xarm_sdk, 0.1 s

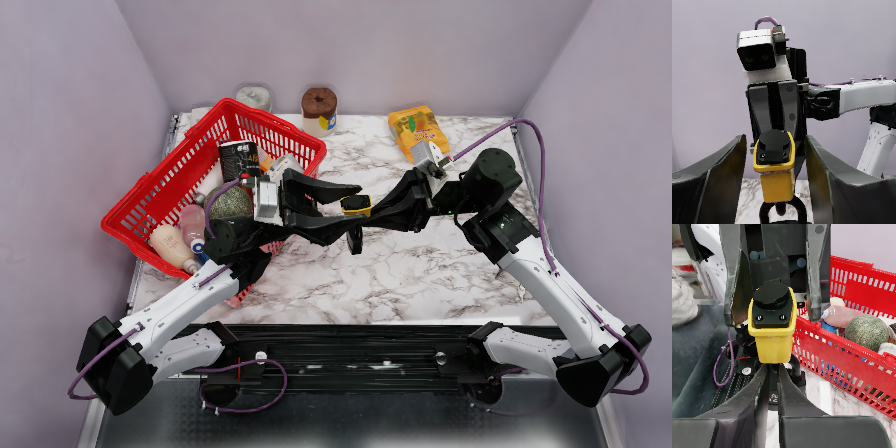R 170 -12 403, -13 99 4, 99 13 -5, 7. L 166 17 451, 7 -83 56, -99 -12 -6, 47. Camera -151 56 973, 47 -2 -88, 0 -100 2
right.set_servo_cartesian([170.3, -11.8, 402.5, -51.8, -86.1, -30.8])
right.set_gripper_position(59)
left.set_servo_cartesian([166.5, 16.9, 450.6, -5.8, -56.0, 101.7])
left.set_gripper_position(386)

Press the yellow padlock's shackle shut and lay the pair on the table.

right.set_servo_cartesian([171.2, -16.2, 413.3, -5.0, -86.4, -78.0])
right.set_gripper_position(0)
left.set_servo_cartesian([165.7, 16.9, 450.0, -5.6, -56.5, 101.2])
left.set_gripper_position(390)
